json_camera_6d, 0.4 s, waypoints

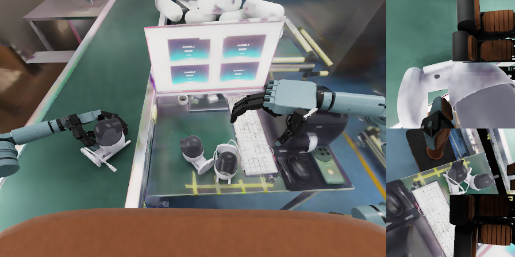R 205 2 530, 2 74 67, 68 48 -56, 123, tips -78 -50 122, -114 -187 106, -92 -203 100, -14 -81 60, 5 -91 51. L -293 42 629, 38 91 17, 55 -37 75, 82, tips -68 65 112, -94 165 114, -68 172 112, -12 82 61, 8 91 52. Base. Camera 692, -1 -62 -79
{"right": {"position": [0.205, 0.002, 0.530], "rotation": [0.737, -0.464, 0.492, 0.676, 0.484, -0.556], "gripper": 0.123, "thumb": [-0.078, -0.050, 0.122], "index": [-0.114, -0.187, 0.106], "middle": [-0.092, -0.203, 0.100], "ring": [-0.014, -0.081, 0.060], "little": [0.005, -0.091, 0.051]}, "left": {"position": [-0.293, 0.042, 0.629], "rotation": [-0.743, 0.193, 0.641, 0.551, -0.366, 0.750], "gripper": 0.082, "thumb": [-0.068, 0.065, 0.112], "index": [-0.094, 0.165, 0.114], "middle": [-0.068, 0.172, 0.112], "ring": [-0.012, 0.082, 0.061], "little": [0.008, 0.091, 0.052]}, "base": [0.000, 0.000, 0.000]}

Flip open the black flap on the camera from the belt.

{"right": {"position": [0.206, 0.002, 0.531], "rotation": [0.737, -0.464, 0.492, 0.676, 0.484, -0.556], "gripper": 0.123, "thumb": [-0.077, -0.050, 0.121], "index": [-0.114, -0.187, 0.106], "middle": [-0.091, -0.203, 0.100], "ring": [-0.014, -0.081, 0.060], "little": [0.005, -0.091, 0.052]}, "left": {"position": [-0.294, 0.044, 0.632], "rotation": [-0.743, 0.190, 0.642, 0.553, -0.364, 0.749], "gripper": 0.036, "thumb": [-0.068, 0.065, 0.112], "index": [-0.094, 0.165, 0.114], "middle": [-0.068, 0.172, 0.112], "ring": [-0.012, 0.082, 0.061], "little": [0.008, 0.091, 0.052]}, "base": [0.000, 0.000, 0.000]}
